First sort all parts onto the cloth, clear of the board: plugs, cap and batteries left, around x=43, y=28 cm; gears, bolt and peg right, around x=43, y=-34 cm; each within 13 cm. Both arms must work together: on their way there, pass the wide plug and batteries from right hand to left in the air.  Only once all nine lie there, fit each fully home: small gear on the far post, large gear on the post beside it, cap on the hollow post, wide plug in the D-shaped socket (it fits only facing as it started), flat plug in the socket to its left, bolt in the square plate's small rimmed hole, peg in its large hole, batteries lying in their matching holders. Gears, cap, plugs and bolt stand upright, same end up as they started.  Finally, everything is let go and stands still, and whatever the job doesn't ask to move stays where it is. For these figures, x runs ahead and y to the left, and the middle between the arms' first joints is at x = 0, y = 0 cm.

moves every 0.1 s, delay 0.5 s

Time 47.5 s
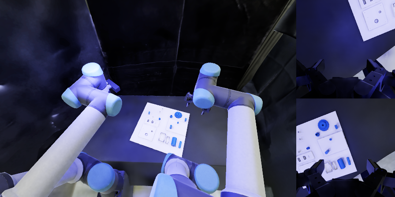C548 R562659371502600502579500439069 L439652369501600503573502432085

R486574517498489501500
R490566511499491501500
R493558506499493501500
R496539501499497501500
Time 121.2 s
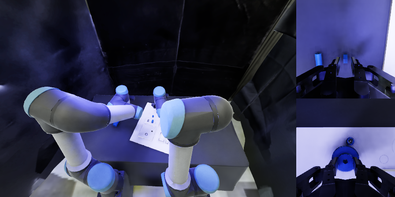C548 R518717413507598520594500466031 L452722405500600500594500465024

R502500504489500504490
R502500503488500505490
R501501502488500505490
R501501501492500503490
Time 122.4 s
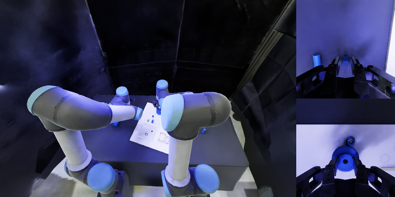C548 R518718414500600501594500466031 L452723405500600500594500465024

R500509500 L500498500500501500477
R501510500 L500497501500500499491
R501507499500500500514 L502492501500500499491
R500504499500500500513 L504487500500500499491
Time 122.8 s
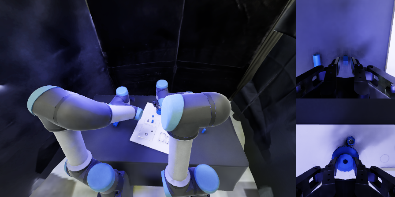C548 R518718414500600500594500466031 L452723405500600500594500465023

R502495498500500500513 L517479497498499497491
R504489498500500500508 L529474494495499494491
R520483491 L550473489492498491491
R533481485 L561476486491499489491
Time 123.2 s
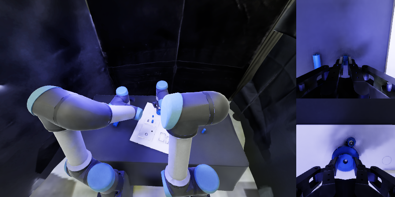C548 R518721415500600501594500466031 L452723405500600499593500464009

R553481476500501500485 L571484484490498488491
R562483473500500500485 L570490484490499488491
R570487469500500500486 L560503486491498490491
R570490468 L548511488492499491491
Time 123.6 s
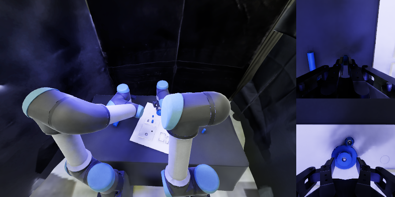C548 R520718414500600500594500466044 L461716402506600493593492465009

R571494467 L528516494495499495491
R571496468 L515514498497500497491
R571499468 L504507501
R570502468 L503502501
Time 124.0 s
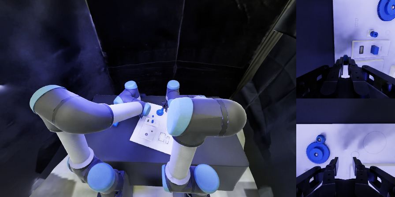C548 R542712405500600500594500466029 L486713396520596481592475469009

R561507472
R551510477
R531512486
R518513491
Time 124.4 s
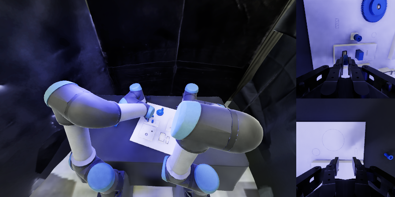C548 R568711393500600500594500466029 L493718394525594476591469471009

R505509497
R502504498
hold
hold
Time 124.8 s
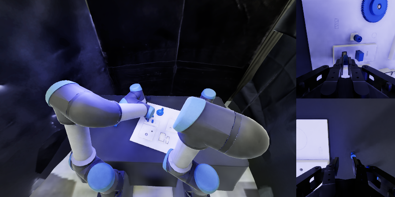C548 R588714385500600500594500466029 L493718394525594476591469471009

R500506499 L500502500
R500511499 L500505500
R500515499 L499505500
R500515500 L499505500
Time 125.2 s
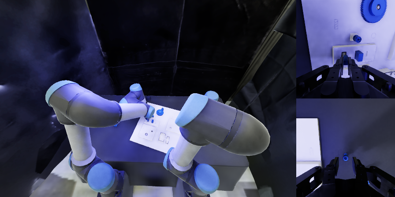C548 R589716384500600500594500466029 L493718395525594476590469471009

R499511500 L498503501
R499507499 L498503502
R499503499 L497502502
R500502499 L497502503
L498501501505501505491
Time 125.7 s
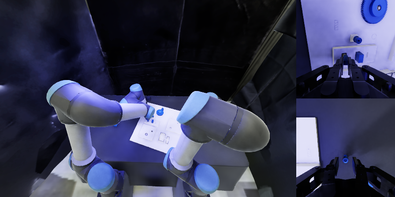C548 R590720384500600500594500466029 L493719395525594477590468471009

L500501500510501510491
L502500498514501514491
L502500498514501514491
L501500498512501512491
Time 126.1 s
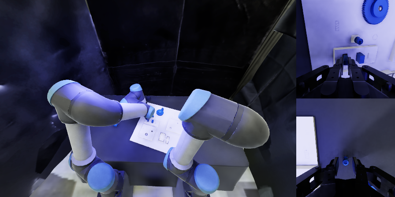C548 R589722384500600500594500466029 L493720395525594476590468471009

L501501498510501510491
L501501498507500506491
L501501498505500504491
hold
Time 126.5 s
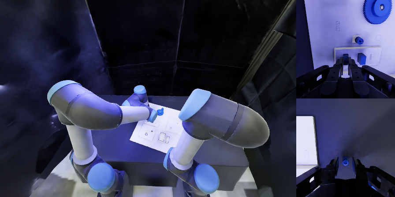C548 R590722384500600500594500466029 L493720395511599490593486467009

hold
hold
hold
hold
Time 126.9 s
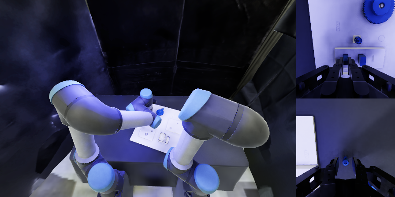C548 R590722384500600500594500466029 L494720394501600499594499466009

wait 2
R500499500500500500471 L500502500
R500498500500500500471 L500504500
R500497500500500500472 L500504500500500500514
R500497500500500500487 L500504500500500501512
R498491500500500500488 L499497500500500501512
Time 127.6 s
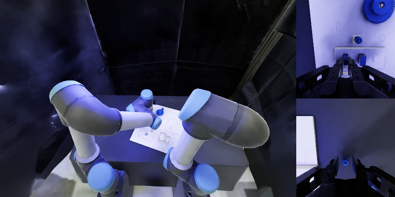C548 R590722384500600500594500466029 L494720394501600500594500466009

R497486501500500500488 L498490500
R482477499498500501488 L484481504495500501500
R469473498496500502490 L471477508491500503500
R447472495493500502490 L448480514487500505500
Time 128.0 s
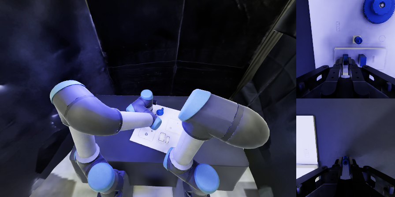C548 R589722384500600500594500466012 L494721394501600501594500466018

R435476494492500502490 L436485517486500506500
R425482493492500502490 L426493519485500506500
R424485493493500503490 L425498520484499506500
R423491492493500503490 L425505519484499506500
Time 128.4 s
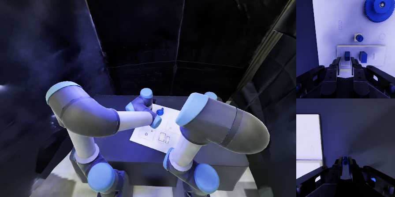C548 R583715383498600497594501466012 L489716395499600495594500465021

R422493492492500503490 L425508519484500506500
R422498492492500503490 L436512516486500505500
R422500492492500503490 L446515514487500505500
R423506492492500503490 L467515509492499503500
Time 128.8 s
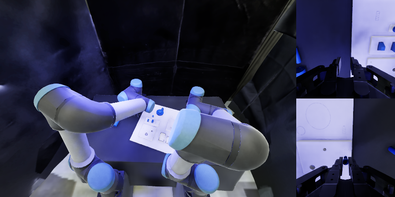C548 R558709380495599487594500466012 L465712400491597477594500465021

R423510492492500503490 L479514505495500502500
R435516493492500503490 L492509502
R446520494493500503490 L495505501
R469519497495500501490 L498502501
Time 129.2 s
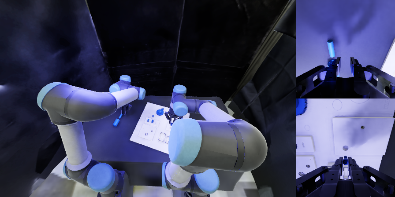C548 R530708376491597477594500466012 L441715406485590459594500465021

R483517499 L498501501
R495509501 L497501501
R497504501 L497501501
L498501500
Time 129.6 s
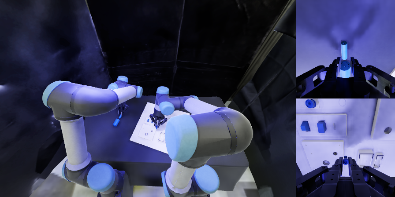C548 R505713373488594467594500466012 L436719407484588456594500465021

hold
hold
hold
hold
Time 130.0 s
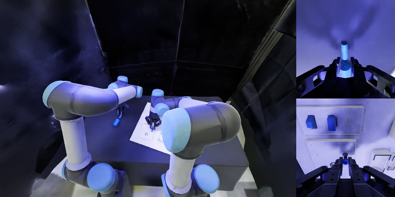C548 R501717373488593465594500465012 L436719407484588456594500465021

R500502500 L500506500
R500505500 L499511499
R500505500 L499515499
R501504500 L499515498
R501502500 L500512499
R501502501 L500508498
R501501501 L500503499
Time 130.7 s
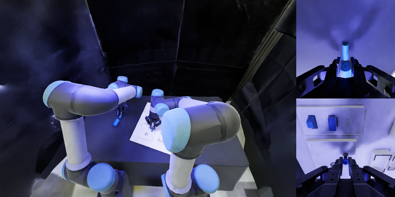C548 R501718373488593466594500466012 L436720407484588456594500465021

R501501502 L500502499
R501500501504500499490
R501500500508500497490
R500499498513500496490
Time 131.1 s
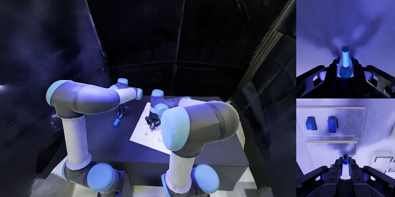C548 R501719373488593466594500466012 L436724407484588456594500465021

R499499498514500495490
R499499498515500495490
R499499498514500495490
R500499498513500495490
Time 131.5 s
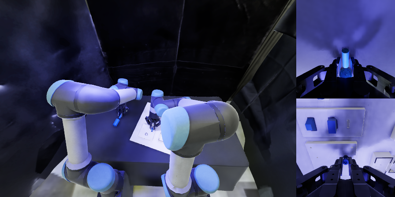C548 R501719373489594469594500466012 L436725407484588456594500465021

R499499498512500496490
R500500498510500497490
R500500498508500498490
R500500499504500498490
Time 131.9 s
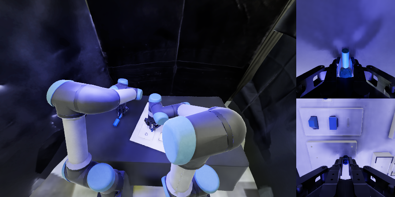C548 R501719372495599486594500466012 L436725407484588456594500465021

hold
hold
hold
hold
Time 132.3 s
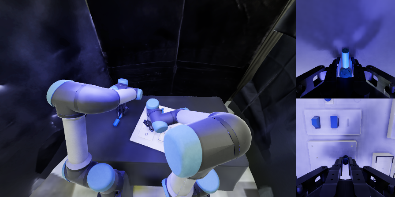C548 R501719371499600499594500466012 L436725407484588456594500465021

R500502500 L500498500499500500479
R500504500 L500497500499500500479
R500504500500500500514 L500497500500500500480
R500503500500500500512 L500498500501500500487
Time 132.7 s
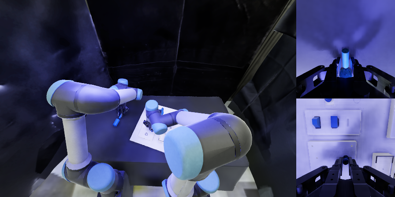C548 R501719371500600500594500466012 L436725407484588456594500465021

R502496500500500500512 L501492500501500500487
R503490500500500500505 L502486500500500500487
R516482499 L511474495
R528478499 L519466491
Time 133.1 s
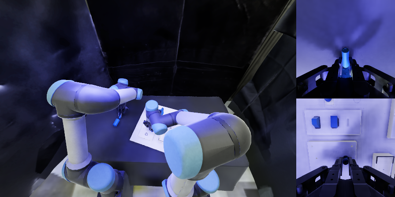C548 R501720371500600500594500466012 L436725407483588455594500465013

R549478499500500500509 L538463480500500500490
R561481498500500500509 L549466472499500501490
R571486498500500500508 L560474464
R572489497 L562480463499500500490
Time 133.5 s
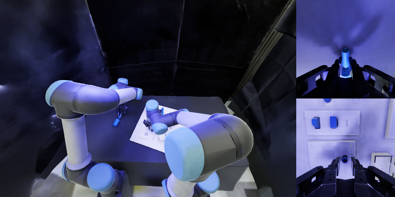C548 R502717371500600500594500466024 L436721406483587454594500465013

R573493497 L564487461498500500490
R573494497 L564490462
R573496497 L564494461
R573498497 L564496461499500500490
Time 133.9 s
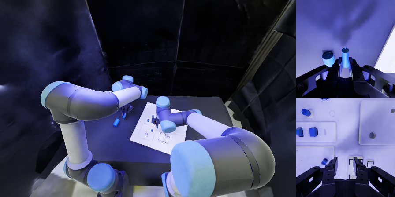C548 R522710371500600500594500466033 L452710397482587453594500465013

R573500496 L565499460
R572502496 L564501461498500500490
R571504496 L564505461
R571506497 L564507461498500501490
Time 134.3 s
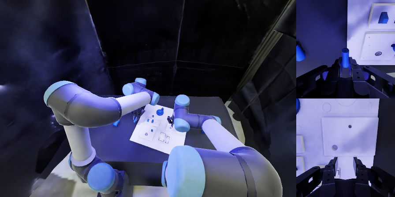C548 R549707370500600501594500466032 L476707383482585451594500465013

R561507498 L563511462
R552508499 L562513463498500501490
R532509499 L552516469
R520509500 L544517474
